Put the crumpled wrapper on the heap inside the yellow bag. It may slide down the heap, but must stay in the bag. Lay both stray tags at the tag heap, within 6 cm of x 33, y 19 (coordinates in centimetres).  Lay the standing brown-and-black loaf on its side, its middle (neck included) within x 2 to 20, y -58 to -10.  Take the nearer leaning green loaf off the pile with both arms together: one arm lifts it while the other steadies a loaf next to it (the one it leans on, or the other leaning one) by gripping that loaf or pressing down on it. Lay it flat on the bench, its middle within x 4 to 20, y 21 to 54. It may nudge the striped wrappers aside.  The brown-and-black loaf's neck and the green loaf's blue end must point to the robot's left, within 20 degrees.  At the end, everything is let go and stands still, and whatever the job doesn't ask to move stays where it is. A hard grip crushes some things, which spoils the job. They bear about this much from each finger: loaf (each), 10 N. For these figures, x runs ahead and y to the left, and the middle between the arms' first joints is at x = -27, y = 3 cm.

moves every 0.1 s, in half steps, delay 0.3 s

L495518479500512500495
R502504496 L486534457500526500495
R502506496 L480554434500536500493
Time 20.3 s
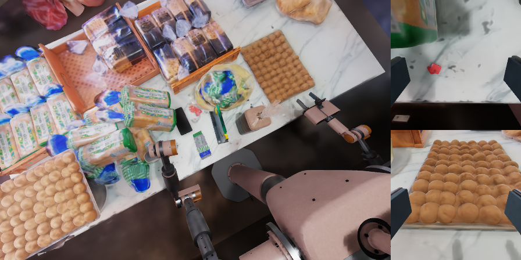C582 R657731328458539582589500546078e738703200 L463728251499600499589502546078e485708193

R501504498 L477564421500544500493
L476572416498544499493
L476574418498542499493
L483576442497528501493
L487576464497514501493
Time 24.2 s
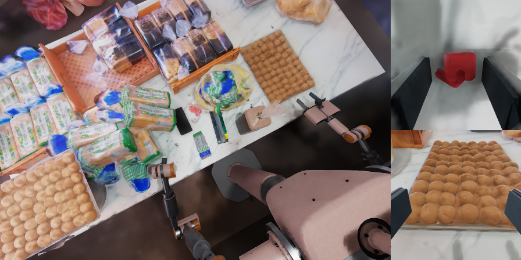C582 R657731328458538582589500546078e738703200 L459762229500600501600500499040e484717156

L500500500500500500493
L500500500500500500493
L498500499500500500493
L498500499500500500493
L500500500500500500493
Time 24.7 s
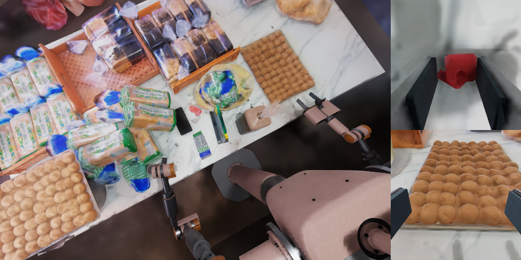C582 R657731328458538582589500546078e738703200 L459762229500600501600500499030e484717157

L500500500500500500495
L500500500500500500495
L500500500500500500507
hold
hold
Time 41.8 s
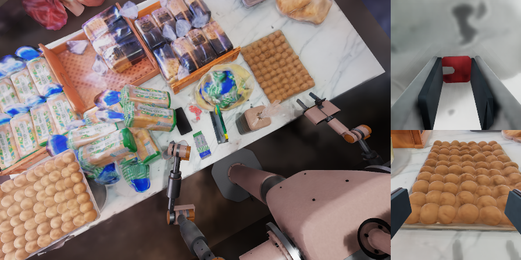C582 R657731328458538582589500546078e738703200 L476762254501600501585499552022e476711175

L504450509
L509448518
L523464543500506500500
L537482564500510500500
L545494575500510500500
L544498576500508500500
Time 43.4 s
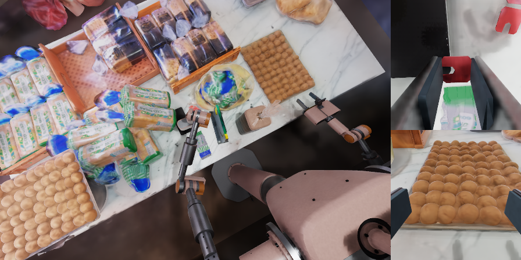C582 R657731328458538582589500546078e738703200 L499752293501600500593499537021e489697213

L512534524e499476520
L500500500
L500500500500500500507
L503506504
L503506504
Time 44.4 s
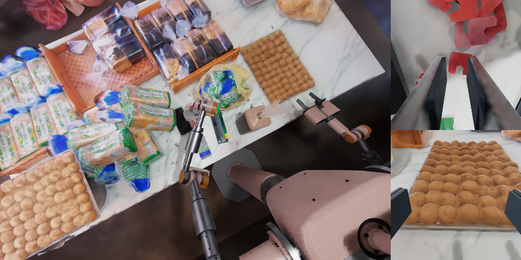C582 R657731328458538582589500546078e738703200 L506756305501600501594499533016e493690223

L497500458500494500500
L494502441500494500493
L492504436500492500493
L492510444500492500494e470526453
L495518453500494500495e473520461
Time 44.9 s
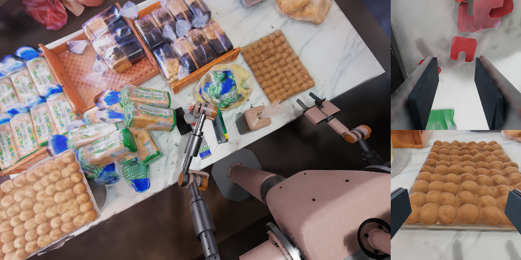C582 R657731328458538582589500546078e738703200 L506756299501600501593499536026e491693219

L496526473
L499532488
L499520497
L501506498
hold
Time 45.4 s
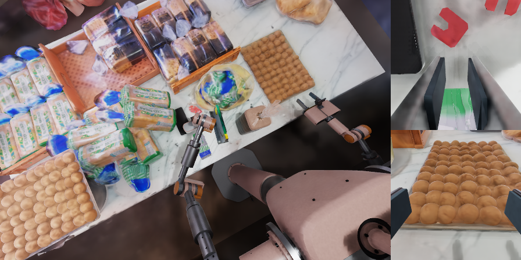C582 R657731328458538582589500546078e738703200 L505760289501600501591499541018e486700209

hold
L496502503
L493508505
L490508511498502499500
L488504514498504499500
L488500523500510500500
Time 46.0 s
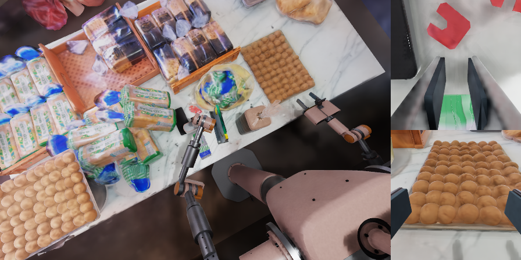C582 R657731328458538582589500546078e738703200 L505762289501600501591499541017e487700209

L490500524502514501500
L492500521501510503500
L480508530501518503500e490472524
L485504524499512502500
L493502514500508500500
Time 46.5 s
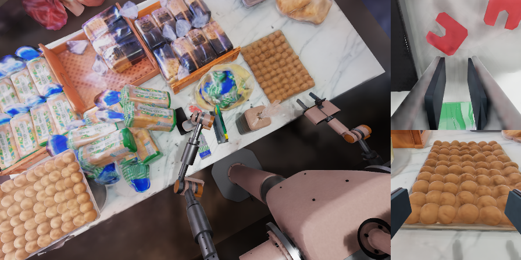C582 R657731328458538582589500546078e738703200 L504762291502600500593498537017e486698212

L495502513500508500500
L496500512500506500500
L496500512
L496500512502504501500
L498500513
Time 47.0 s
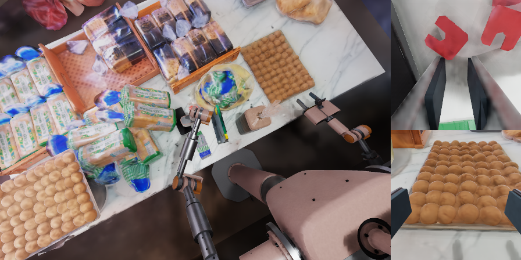C582 R657731328458538582589500546078e738703200 L502762297501600500596499527017e486693216

L497500510
L497500510500502500500e493484510
L498500508e490484511
L496500507500504500500
L497500505
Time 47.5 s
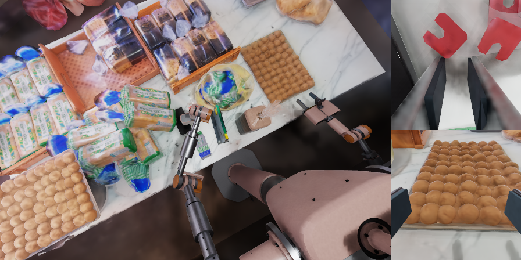C582 R657731328458538582589500546078e738703200 L501762299501600500597499525017e486692218

L499500506
L499500506
L499500506
L497502505
L497502505
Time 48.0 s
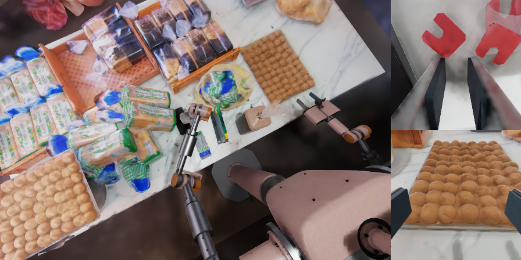C582 R657731328458538582589500546078e738703200 L501762301501600500597499523017e485689220

L498500508
L498500508
L499500506
L497500505
L497500505
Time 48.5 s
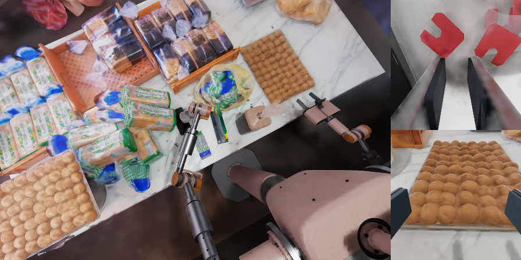C582 R657731328458538582589500546078e738703200 L500762302501600500597499523017e486688221

L498500504
hold
hold
hold
hold
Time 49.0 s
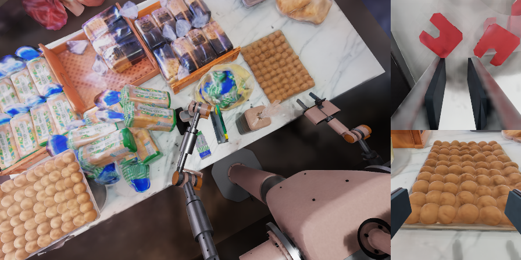C582 R657731328458538582589500546078e738703200 L500762303501600500597499523017e486688221

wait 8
L500480496
L501462494
L500454496512498504516
L498452499524496506516
L496458498526496506521
L497464496526496506516
L496464498526496506520
L496464498525496508516
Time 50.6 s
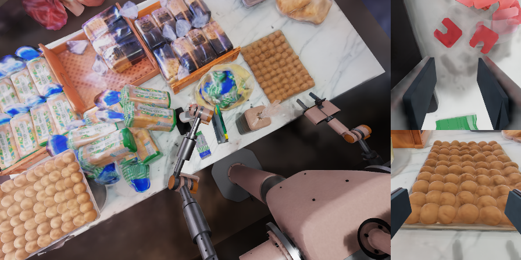C582 R657731328458538582589500546078e738703200 L500752303498599511597499525039e481690216

L498466499525498508519
L499468497524498506514e499530459
L497482496514498503500e504522475
L501496498
hold
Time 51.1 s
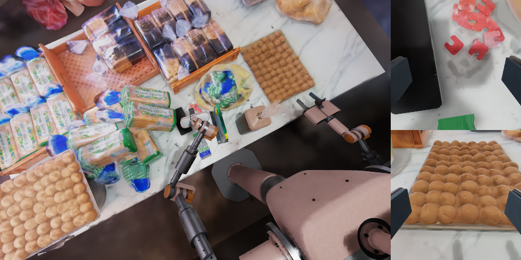C582 R657731328458538582589500546078e738703200 L499743303491594533596499529076e476696206

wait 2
L501506507502510501495
L500514518504522500495
L496520521507528499493
L495522522507530499493
L494522524507532499493
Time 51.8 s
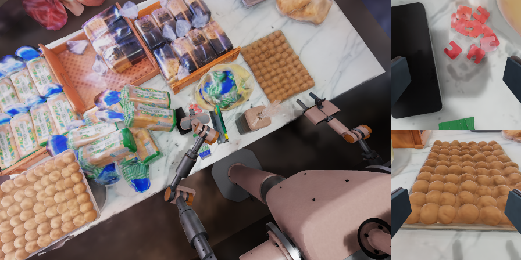C582 R657731328458538582589500546078e738703200 L499742304492592538597498524076e476698202

L494522524509530500493e488500487
L494522524509530500493e492502489
L497522523507530499493
L495532522507528499493
L495536522507526499493
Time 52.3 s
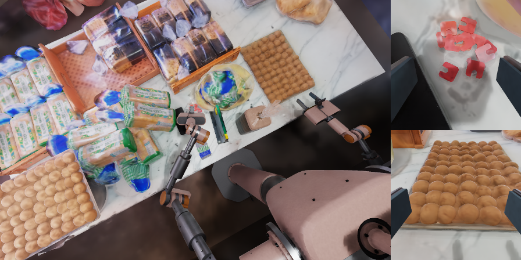C582 R657731328458538582589500546078e738703200 L499747310504589546600498494064e471697199

L496540516503512499493
L499542511500502500493
L502526505500500500493
L502508501500500500493
L500500500500500500493
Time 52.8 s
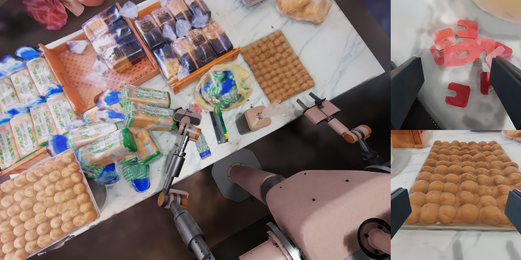C582 R657731328458538582589500546078e738703200 L497756315513586549597499475053e470696198

L500500500500500500493
L500500500500500500493
L500500500500500500493
L500500500500500500493
L500500500500500500493
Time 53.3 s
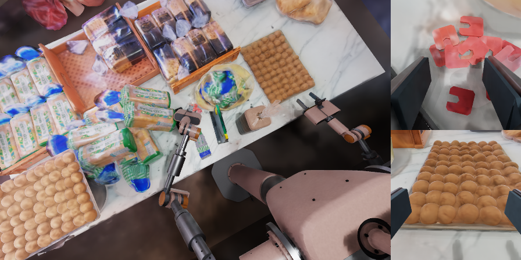C582 R657731328458538582589500546078e738703200 L497758316513586549597499475041e470697198

L501500498500500500493
L500500500500500500493
L500500500500500500493
L500500500500500500493
L500500500500500500493
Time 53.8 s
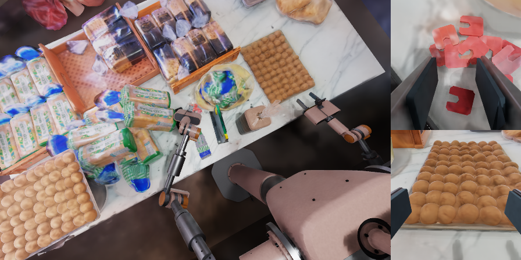C582 R657731328458538582589500546078e738703200 L497758315513586549597499475030e470697198

L500500500500500500493
L500500500500500500493
L500500500500500500493
L500500500500500500494
L500500500500500500495
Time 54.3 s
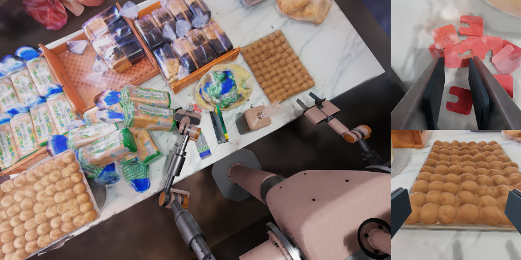C582 R657731328458538582589500546078e738703200 L497758315513586549597499475018e470697198

L500500500500500500495
hold
hold
hold
hold
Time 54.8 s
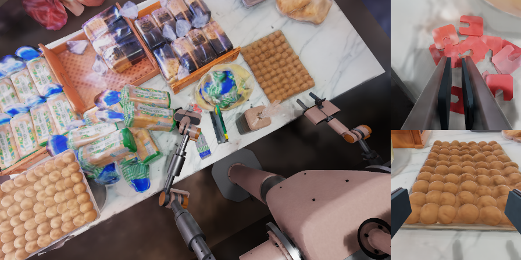C582 R657731328458538582589500546078e738703200 L497758315513586549597499475007e470697198

L500502500
L500504500
L502504501
L503506499
L502506501
L500506500
L500506500
L501504498
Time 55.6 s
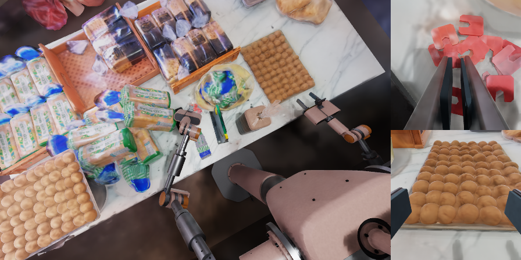C582 R657731328458538582589500546078e738703200 L497759316513586549597499475006e471697198

L500504500
L500504500
L500506500
L500506500
L500506500
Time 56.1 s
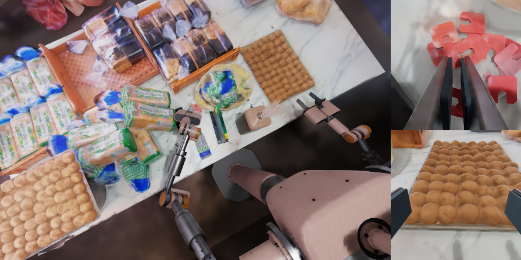C582 R657731328458538582589500546078e738703200 L497760316513586549597499475006e471698198

L500500500
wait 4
L502502496
L504502493
L505502489
L505504489
L505506489
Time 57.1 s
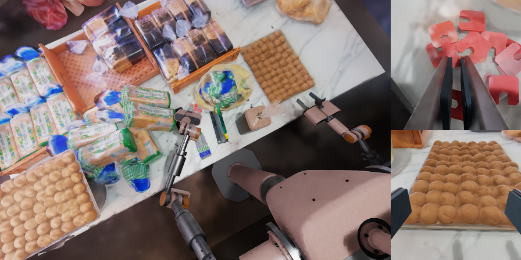C582 R657731328458538582589500546078e738703200 L498760316513586549597499475006e471698198

L505504491
L504502493
L504502493
L504502493
L504502493
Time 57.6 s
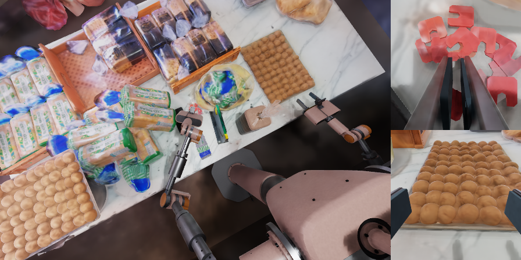C582 R657731328458538582589500546078e738703200 L500760314514586550597499474006e471699196

L502502492
L502502492
L503502495e508510493
L503502495e508510493
L503502495
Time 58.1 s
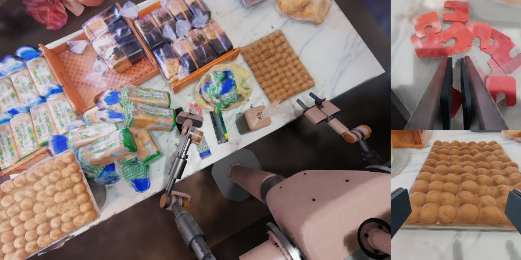C582 R657731328458538582589500546078e738703200 L500760313514586550597499474006e471700195

L503502495
L503502495
L503502495
L504502493
L503502495
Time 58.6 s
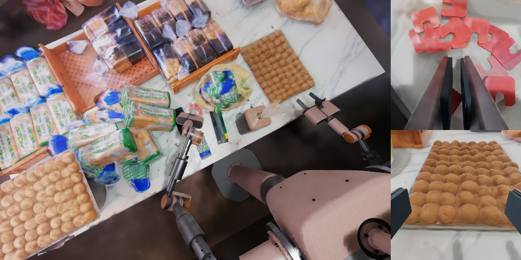C582 R657731328458538582589500546078e738703200 L501760312513586550597499475006e472701194

L503502495
L501502494
L500502496
hold
hold
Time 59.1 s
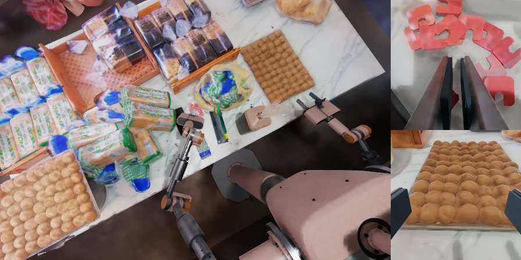C582 R657731328458538582589500546078e738703200 L501760311514586550597499474006e472701193

hold
L500500500
L500500500
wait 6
L500480500
L501458498
L498462490489484499500
L497474485479472498500
L497486479471466499500
L497490479470464498500
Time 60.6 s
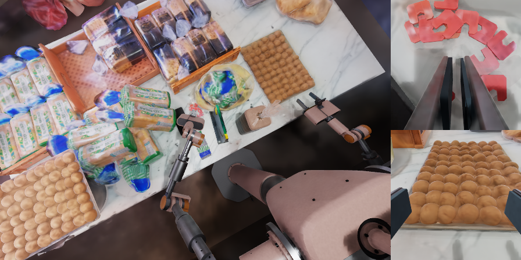C582 R657731328458538582589500546078e738703200 L501758308512588547597498477006e472700194

L498492477470464498500
L498492477470462498500
L500494478470462498500
L500494478470464498500
L500494482474470498500
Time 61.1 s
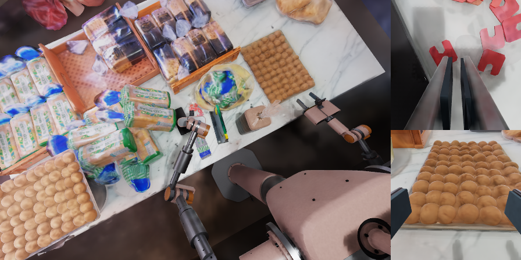C582 R657731328458538582589500546078e738703200 L499756300502597523599495511006e477697205

L500494487480476499500
L501496494489486499500
hold
L501498503
L500498504
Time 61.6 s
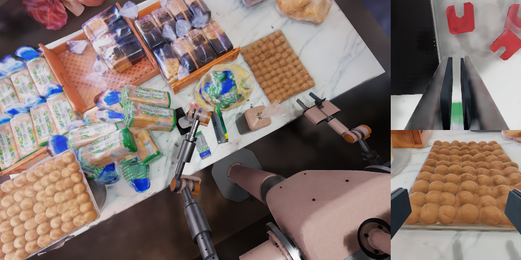C582 R657731328458538582589500546078e738703200 L499756295500600500592500538006e483693214

L500498504
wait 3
L500512504502498501500
L499526506502494501500
L499534506500494500500
L499536506498494499500
L500524504498494499500
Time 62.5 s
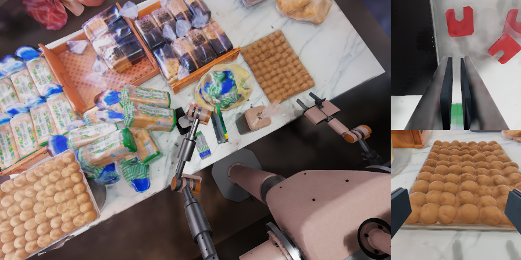C582 R657731328458538582589500546078e738703200 L499756296500600501591500541006e484693215

L498514504500494500500
L495506509500500500500
L493502514500506500500
L490500520500520500500e487474516
L487500520502530501500e484470519
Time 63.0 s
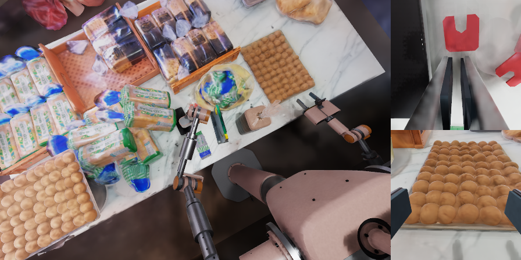C582 R657731328458538582589500546078e738703200 L498762297500600500589500545006e486693216

L487502520502542501500
L486500518500550500500
L489500517499546502500
L500500500500500500500
L500500500500500500500
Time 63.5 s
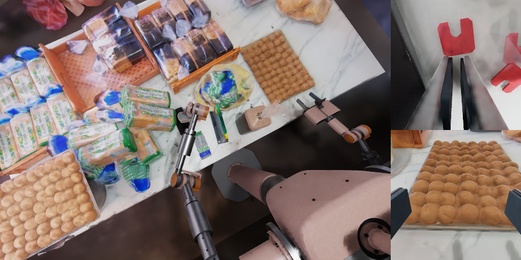C582 R657731328458538582589500546078e738703200 L498762302502600501598498519006e484688220

L508504488500514500500
L506500492
L502502496e499502497
hold
hold
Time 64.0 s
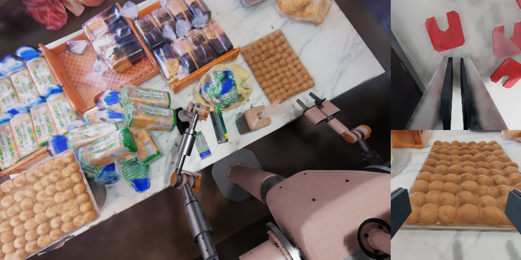C582 R657731328458538582589500546078e738703200 L500762302503600501600497509006e484688220

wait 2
L501482498
L501462498
L513458497500490500511
L523460498500480500511
L531472496499474502520
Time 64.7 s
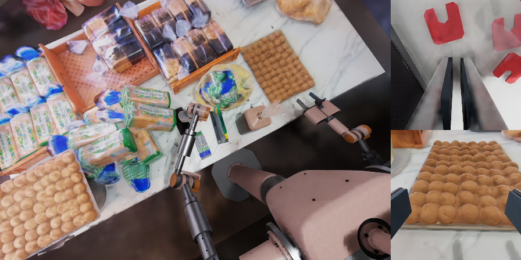C582 R657731328458538582589500546078e738703200 L500760301502600501600498509006e484688220

L536480496499472502516
L535484498500474500518
L533486497500476500514
L521492499500486500500
L509498500e496494503
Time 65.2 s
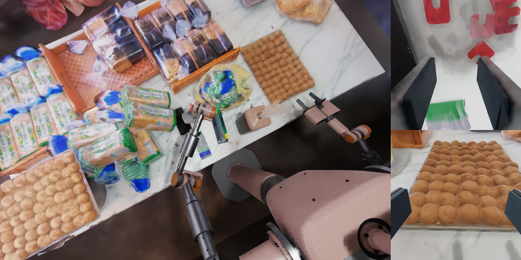C582 R657731328458538582589500546078e738703200 L505753299501600500595499531037e485689220

Le492494503
hold
hold
hold
hold
